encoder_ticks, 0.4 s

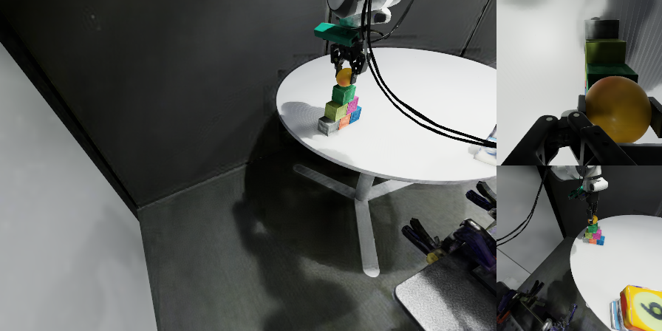R joints 8 51 -16 -77 15 124 74, 739 -47 192, 0 0 -100, 99 11 0, 60. Camera 134 551 614, 67 -23 -70, -43 -90 -11
2142,2625,1863,1178,2214,3462,2891,60

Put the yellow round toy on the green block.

2143,2623,1863,1175,2214,3462,2891,88
